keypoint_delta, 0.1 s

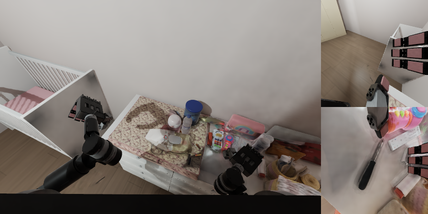R 480 831 335, -3 42 91, 90 41 -16, 102, tips -32 88 164, 28 195 215, 26 220 189, 25 241 160. L -385 584 415, 9 91 40, 92 8 -39, 61, tips -25 -98 158, -22 -160 172, -29 -182 148, -27 -201 120. Base. Camera 862, 1 73 68, 100 -1 0

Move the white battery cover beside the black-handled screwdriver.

R500501500503502500495498501t501500500m501500500 L500500500496499502504500498t500500500i500500500m500500500r500500500 B500500500
